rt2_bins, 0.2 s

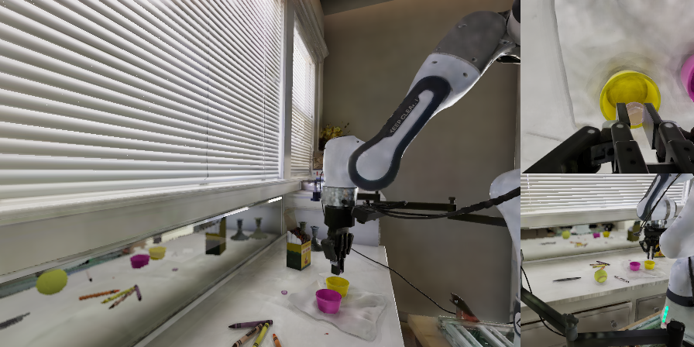R 348 -174 72, 0 0 -100, 56 83 0, 19. Camera 425 517 330, 19 -98 -2, -98 -19 1

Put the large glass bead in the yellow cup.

0 127 129 118 128 127 128 244
